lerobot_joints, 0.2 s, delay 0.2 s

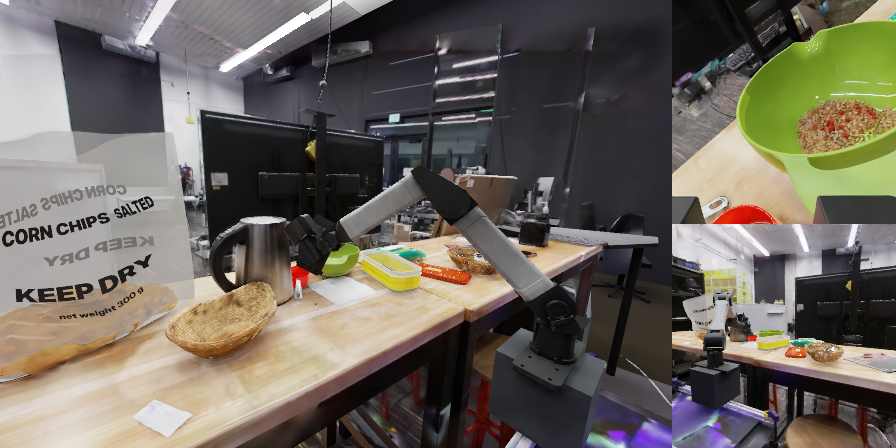R joints 35 136 100 -5 62 63, 546 223 61, 80 -52 -30, -60 -68 -42, 18. Camera -103 616 327, 78 -60 -17, -60 -80 3
{"j1.pos": 35.1, "j2.pos": 136.1, "j3.pos": 100.2, "j4.pos": -4.6, "j5.pos": 61.9, "j6.pos": 63.2, "grip.pos": 24}

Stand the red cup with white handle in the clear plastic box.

{"j1.pos": 34.0, "j2.pos": 137.7, "j3.pos": 99.7, "j4.pos": -3.0, "j5.pos": 59.3, "j6.pos": 61.4, "grip.pos": 27}
